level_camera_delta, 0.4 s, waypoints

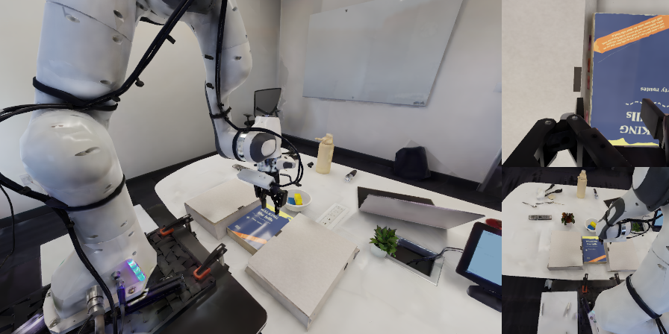R 63 480 612, 4 99 -10, -72 10 69, 60. Camera 644, -1 44 90, 100 2 0

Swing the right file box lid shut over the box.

R464439526508500504521
